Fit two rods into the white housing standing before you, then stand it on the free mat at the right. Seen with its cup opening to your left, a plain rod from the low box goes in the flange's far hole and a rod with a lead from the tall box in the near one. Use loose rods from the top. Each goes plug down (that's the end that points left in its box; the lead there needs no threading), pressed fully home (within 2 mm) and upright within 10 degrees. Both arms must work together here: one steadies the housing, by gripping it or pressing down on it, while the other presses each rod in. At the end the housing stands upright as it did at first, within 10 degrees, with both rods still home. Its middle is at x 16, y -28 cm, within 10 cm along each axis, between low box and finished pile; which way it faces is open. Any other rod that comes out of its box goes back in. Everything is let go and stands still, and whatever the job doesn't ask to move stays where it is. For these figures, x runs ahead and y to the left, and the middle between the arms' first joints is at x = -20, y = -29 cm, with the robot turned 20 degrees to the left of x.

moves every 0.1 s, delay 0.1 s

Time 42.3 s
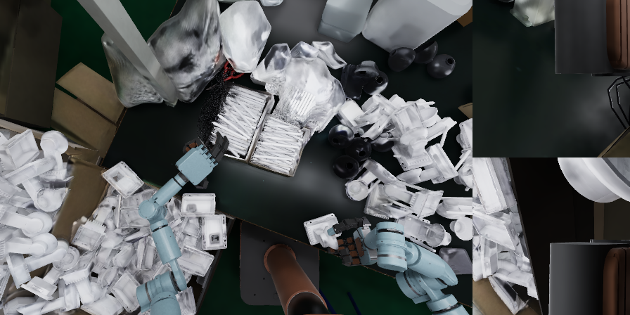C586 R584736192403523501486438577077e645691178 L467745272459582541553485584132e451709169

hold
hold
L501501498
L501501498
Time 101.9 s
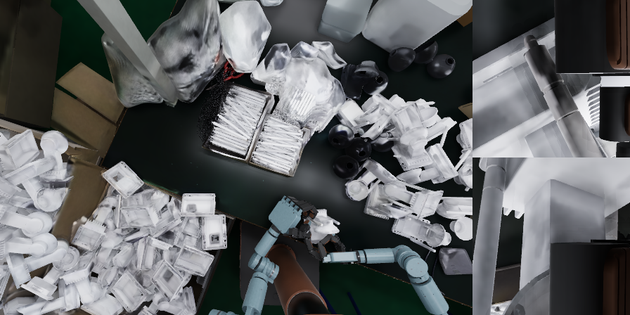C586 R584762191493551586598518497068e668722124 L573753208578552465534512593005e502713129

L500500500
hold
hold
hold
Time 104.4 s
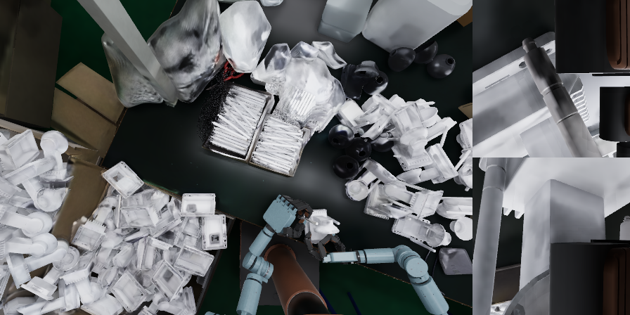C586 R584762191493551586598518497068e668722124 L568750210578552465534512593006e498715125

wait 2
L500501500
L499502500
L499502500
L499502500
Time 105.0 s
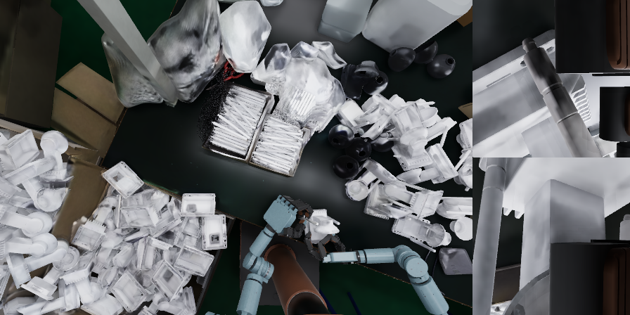C586 R584762191493551586598518497068e668722124 L568750209578552465534512593006e498715125

L499503500
L499503500
hold
L500501501
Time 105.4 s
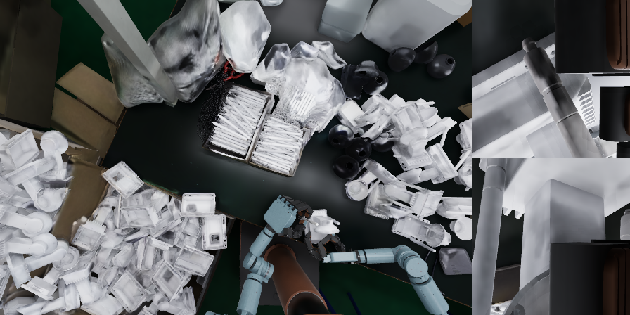C586 R584762191493551586598518497068e668722124 L568751209578552465534512593005e498715126

L500502500
L499502500
L499502500
L499502501
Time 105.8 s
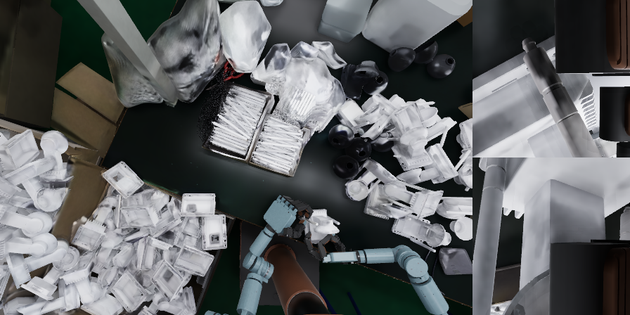C586 R584762191493551586598518497068e668722124 L568751209578552465534512593005e498715126

L499502501
L499502500
L499503500
L499503500
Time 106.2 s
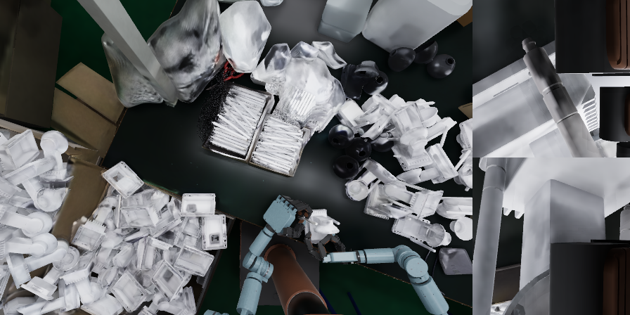C586 R584762191493551586598518497068e668722124 L568752209578552465534512593005e498715127

L499502500
hold
L499502501
L499502501
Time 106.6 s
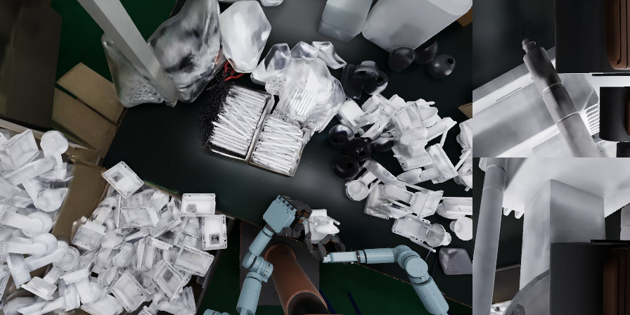C586 R584762191493551586598518497068e668722124 L568753209578552465534512593005e498715127

L499502500
L499502500
L499502500
hold
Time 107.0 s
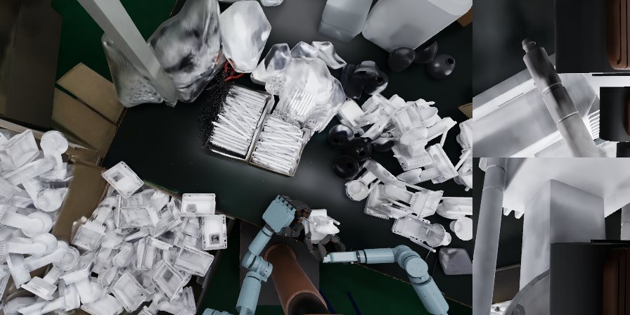C586 R584762191493551586598518497068e668722124 L567754209578552465534512593005e497716128

L500502500
L500502500
L499501501
L499501501
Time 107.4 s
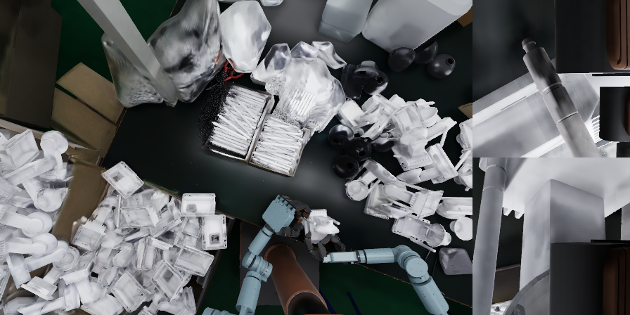C586 R584762191493551586598518497068e668722124 L567755209578552465534512593005e497716129

L499502500
hold
L499502500
L499502500
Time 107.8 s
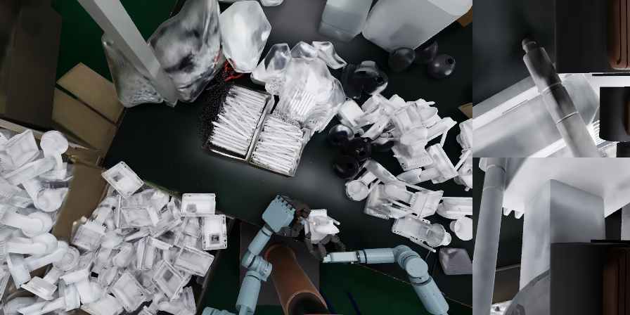C586 R584762191493551586598518497068e668722124 L567755209578552465534512593005e497716129

hold
L500502501
L499502501
L499501500
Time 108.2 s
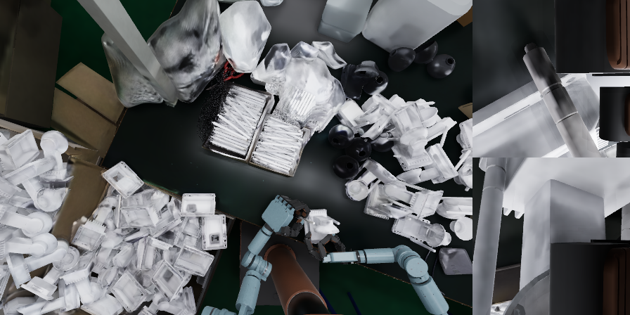C586 R584762191493551586598518497068e668722124 L567756209578552465534512593005e497716130

L499502500
L499502500
hold
hold
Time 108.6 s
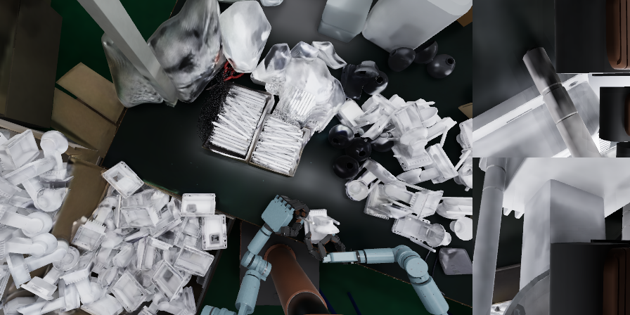C586 R584762191493551586598518497068e668722124 L567757209578552465534512593005e497716130

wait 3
L500493498
L500486496500499501500
L500489489500496503500
L500492482500494504500
